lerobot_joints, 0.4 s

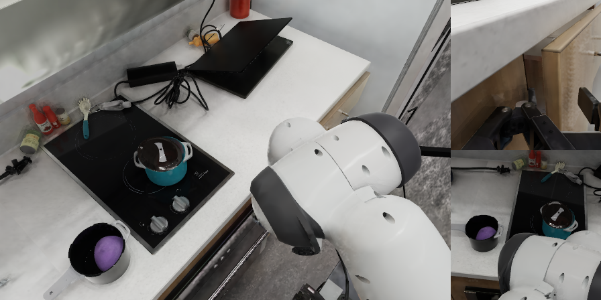R joints -8 47 -23 -130 -151 114 19, 454 -440 -93, 53 -83 -18, -85 -52 -11, 50. Camera 232 193 767, 39 -46 -80, -76 -65 0
{"j1.pos": -8.3, "j2.pos": 47.5, "j3.pos": -23.4, "j4.pos": -130.0, "j5.pos": -150.5, "j6.pos": 113.6, "j7.pos": 19.1, "grip.pos": 57}

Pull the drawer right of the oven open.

{"j1.pos": -8.4, "j2.pos": 49.5, "j3.pos": -25.3, "j4.pos": -127.3, "j5.pos": -151.2, "j6.pos": 115.3, "j7.pos": 20.5, "grip.pos": 57}
